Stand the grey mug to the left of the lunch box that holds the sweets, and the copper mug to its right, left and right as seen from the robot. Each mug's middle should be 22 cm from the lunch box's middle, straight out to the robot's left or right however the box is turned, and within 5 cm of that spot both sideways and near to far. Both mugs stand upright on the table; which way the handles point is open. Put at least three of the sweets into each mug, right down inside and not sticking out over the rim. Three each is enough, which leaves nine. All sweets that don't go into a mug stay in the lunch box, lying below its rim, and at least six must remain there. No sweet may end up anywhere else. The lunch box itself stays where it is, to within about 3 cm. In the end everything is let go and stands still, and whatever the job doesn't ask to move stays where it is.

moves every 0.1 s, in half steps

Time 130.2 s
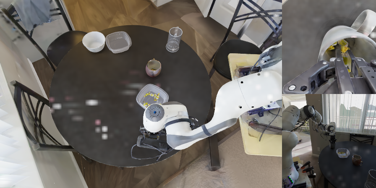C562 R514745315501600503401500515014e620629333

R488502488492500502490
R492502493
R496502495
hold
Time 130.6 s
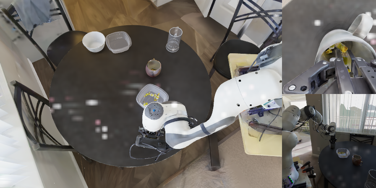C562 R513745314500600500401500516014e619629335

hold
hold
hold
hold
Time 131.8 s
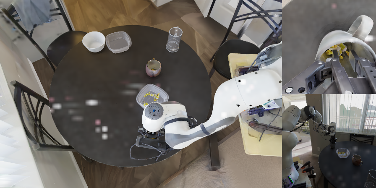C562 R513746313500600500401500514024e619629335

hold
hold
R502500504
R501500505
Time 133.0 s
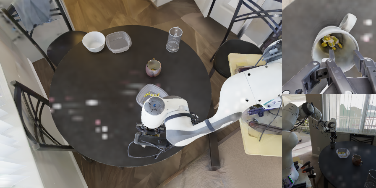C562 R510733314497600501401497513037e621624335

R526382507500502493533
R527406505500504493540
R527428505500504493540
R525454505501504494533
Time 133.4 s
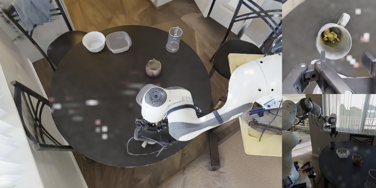C562 R511717314498600499401498513069e625617337

R523474504501504494524
R522488506503504495515
R522492506503504495506
R522492506503504495500
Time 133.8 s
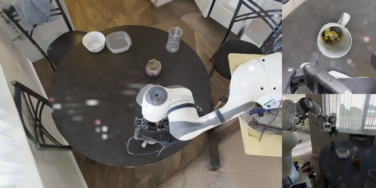C562 R511715314498600500401498513089e625616338

R520490505500504496500
R516490505
R512490503
R509492501
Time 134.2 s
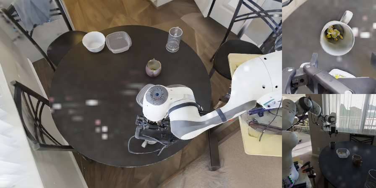C562 R513714315500600500401500515089e626615338

R505498499
hold
R499504497
R498504496
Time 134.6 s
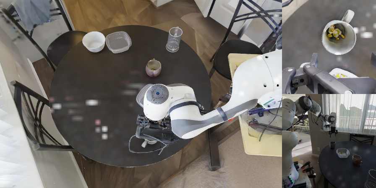C562 R514714315500600500401500515089e626614339

R497502498
R497502498
R496502500
R496502500
R496502500
R496502500
R495502501
R495502501
R495500501
R495500501
R496500500
R496500500
R497500498
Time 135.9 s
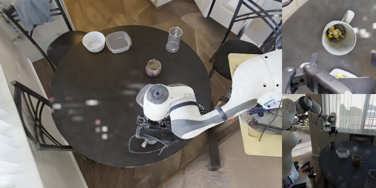C562 R514714315500600500401500515089e626614339

hold
hold
hold
hold
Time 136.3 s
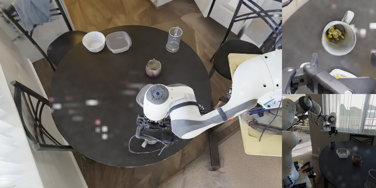C562 R514714315500600500401500515089e626614339

done
